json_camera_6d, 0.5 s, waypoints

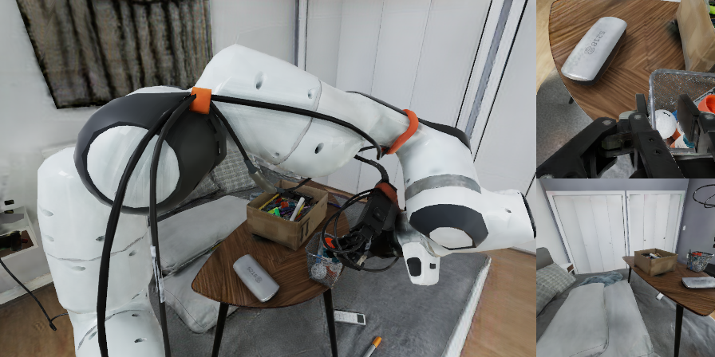R 155 163 629, -62 32 71, 52 -51 68, 31. Camera 590, -3 -90 -44
{"arm": {"position": [0.155, 0.163, 0.629], "rotation": [-0.587, -0.796, -0.148, 0.521, -0.511, 0.684], "gripper": 0.031}}

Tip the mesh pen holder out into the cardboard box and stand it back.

{"arm": {"position": [0.166, 0.174, 0.631], "rotation": [-0.555, -0.818, -0.151, 0.537, -0.491, 0.686], "gripper": 0.032}}
